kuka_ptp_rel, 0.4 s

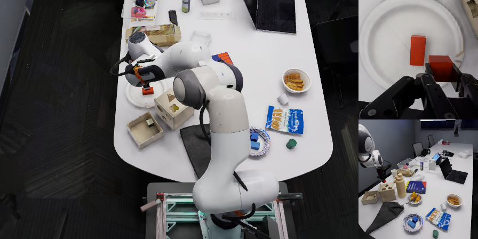R joints 9 51 22 -90 -27 136 -58, 614 325 119, 2 -3 -100, -98 -18 -2, 29. Camera -234 173 1378, 46 -1 -89, 0 -100 1

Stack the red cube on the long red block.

PTP_REL {A1 0.68, A2 5.13, A3 -0.98, A4 3.80, A5 -0.80, A6 1.67, A7 -0.21}
GRIP(0.0)
